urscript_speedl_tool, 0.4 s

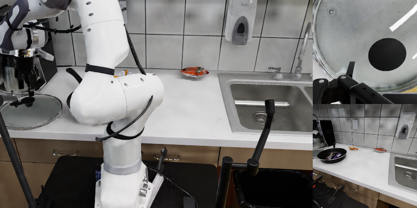R -548 663 1165, -11 99 -11, 72 0 -69, 86. Camera 950, 0 52 85, 100 -1 0

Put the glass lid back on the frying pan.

speedl(in_tool([0.005, 0.004, 0.061, 0.00, 0.00, 0.00]), a=5)
rq_move(3)
